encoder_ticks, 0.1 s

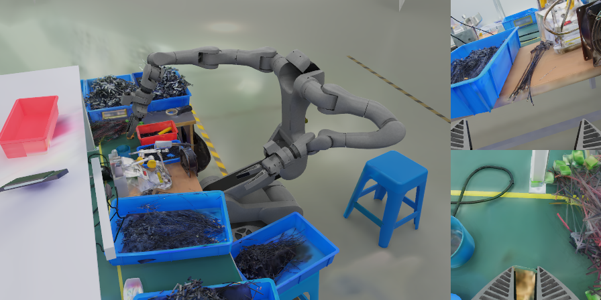R joints 9 -27 -83 -38 107 -69 -25, 762 -263 64, 45 1 -89, 3 -100 1, 21. L joints 168 45 -24 -165 -26 19 35, 364 267 46, 93 2 -37, -10 -95 -31, 119. Camera 888 1480 1112, -28 -77 -56, -94 34 0
2147,1737,1104,1611,3267,1267,1763,21,3957,2560,1779,175,1751,2269,2447,119

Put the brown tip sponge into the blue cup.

2151,1742,1102,1620,3263,1266,1772,19,3957,2560,1779,175,1751,2269,2447,118
